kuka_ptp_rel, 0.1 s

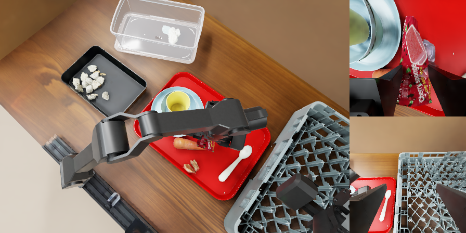R joints 1 69 73 -44 -1 0, 351 -241 294, 76 3 -64, 3 -100 -1, 86. L joints -35 127 105 -71 -6 -61, 352 21 62, 2 11 -99, 43 -90 -9, 36. Camera 154 0 762, 24 19 -95, 65 -76 1

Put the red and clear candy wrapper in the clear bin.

L: PTP_REL {A1 1.11, A2 -0.93, A3 1.29, A4 -0.92, A5 0.04, A6 0.23}
L: GRIP(0.0)
